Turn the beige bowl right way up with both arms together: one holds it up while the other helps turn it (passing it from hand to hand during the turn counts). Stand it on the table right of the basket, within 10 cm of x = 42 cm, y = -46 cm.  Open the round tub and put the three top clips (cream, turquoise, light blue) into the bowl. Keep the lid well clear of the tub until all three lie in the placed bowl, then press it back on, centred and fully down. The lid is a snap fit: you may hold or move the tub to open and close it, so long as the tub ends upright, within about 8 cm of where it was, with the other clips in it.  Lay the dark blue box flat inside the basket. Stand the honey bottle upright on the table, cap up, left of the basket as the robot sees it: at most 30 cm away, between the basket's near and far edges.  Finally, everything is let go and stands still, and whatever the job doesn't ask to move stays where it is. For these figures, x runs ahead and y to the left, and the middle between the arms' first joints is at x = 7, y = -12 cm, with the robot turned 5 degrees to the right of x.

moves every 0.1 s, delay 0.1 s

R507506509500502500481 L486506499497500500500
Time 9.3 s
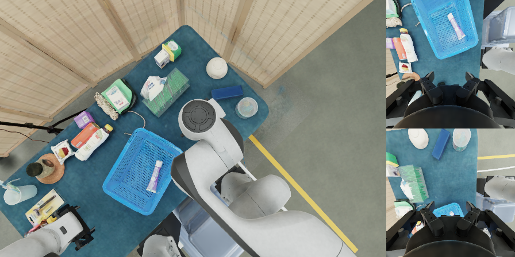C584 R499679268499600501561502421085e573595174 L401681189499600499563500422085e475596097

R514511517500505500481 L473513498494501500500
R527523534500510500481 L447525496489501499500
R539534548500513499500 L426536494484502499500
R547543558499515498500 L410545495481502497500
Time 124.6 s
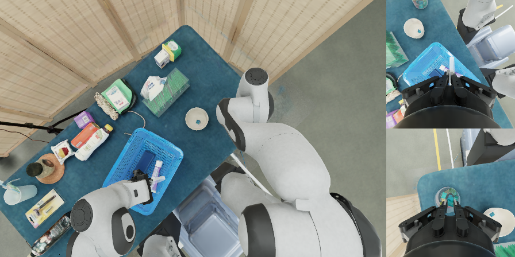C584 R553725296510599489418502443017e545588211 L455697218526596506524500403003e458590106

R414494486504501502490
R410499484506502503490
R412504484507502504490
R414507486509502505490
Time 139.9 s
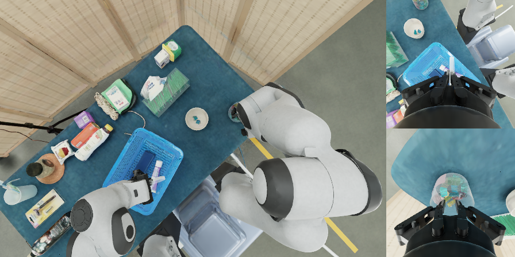C584 R558743304490587548403501477029e555593233 L455697218526596506524500403003e458590106

R495503497
R496503497
R496502497
R497501497
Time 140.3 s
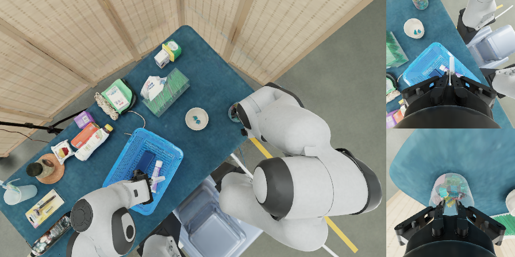C584 R558744303489587548403501477029e555593233 L455697218526596506524500403003e458590106

R497500497
R497500498
R497500497
R497500497
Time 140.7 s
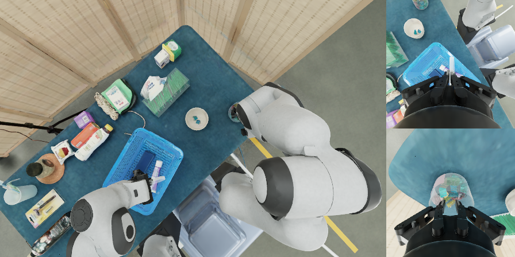C584 R558744304488587547403500476029e555594233 L455697218526596506524500403003e458590106

R499500497
R501500498
R502499499
R502499500
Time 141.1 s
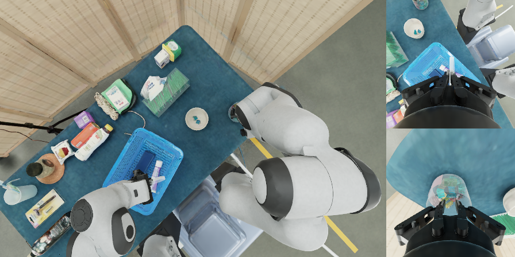C584 R557744303487587547403499476029e554593233 L455697218526596506524500403003e458590106

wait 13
R500500501
R500501501
R500502502
R500503502
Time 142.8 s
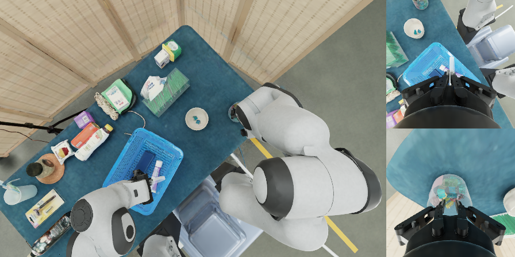C584 R557744303487587547403499476029e555593233 L455697218526596506524500403003e458590106

R500504503
R500505503
R500505503
R500505502
